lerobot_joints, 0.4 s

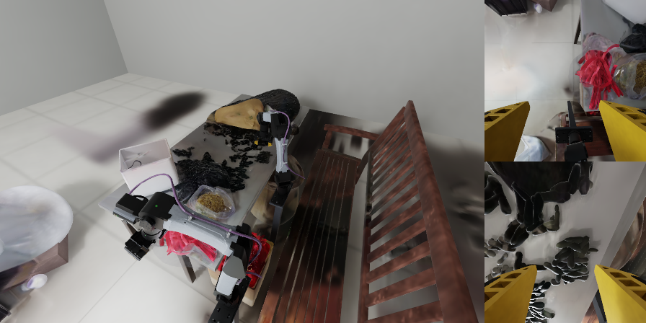R joints -49 112 89 -58 4 26, 255 -622 95, 5 -15 -99, -97 -24 -1, 75. L joints 12 78 97 -84 6 12, 274 351 309, 44 -2 -90, -3 -100 1, 93. Camera -168 540 950, 35 -68 -64, -89 -45 0
{"right_j1.pos": -49.3, "right_j2.pos": 112.4, "right_j3.pos": 89.1, "right_j4.pos": -58.5, "right_j5.pos": 3.6, "right_j6.pos": 26.4, "right_grip.pos": 81, "left_j1.pos": 11.9, "left_j2.pos": 78.0, "left_j3.pos": 97.2, "left_j4.pos": -84.1, "left_j5.pos": 6.1, "left_j6.pos": 12.2, "left_grip.pos": 100}

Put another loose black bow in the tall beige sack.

{"right_j1.pos": -37.5, "right_j2.pos": 134.7, "right_j3.pos": 116.0, "right_j4.pos": -66.2, "right_j5.pos": 11.6, "right_j6.pos": 67.2, "right_grip.pos": 82, "left_j1.pos": 11.9, "left_j2.pos": 78.0, "left_j3.pos": 97.2, "left_j4.pos": -84.1, "left_j5.pos": 6.1, "left_j6.pos": 12.2, "left_grip.pos": 100}
